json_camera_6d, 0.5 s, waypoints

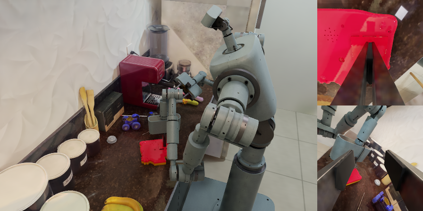R 89 -49 1313, -59 46 -66, -67 -74 8, 52. L 30 201 1303, 1 82 57, 99 -10 12, 0. Camera 948, 0 -83 -56
{"right": {"position": [0.089, -0.049, 1.313], "rotation": [0.453, -0.490, -0.745, -0.670, -0.738, 0.078], "gripper": 0.052}, "left": {"position": [0.030, 0.201, 1.303], "rotation": [-0.157, -0.563, 0.812, 0.988, -0.101, 0.121], "gripper": 0.000}}

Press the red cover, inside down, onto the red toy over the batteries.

{"right": {"position": [0.089, -0.055, 1.309], "rotation": [0.801, 0.217, -0.558, -0.113, -0.860, -0.497], "gripper": 0.050}, "left": {"position": [0.030, 0.201, 1.302], "rotation": [-0.157, -0.561, 0.813, 0.987, -0.101, 0.122], "gripper": 0.014}}
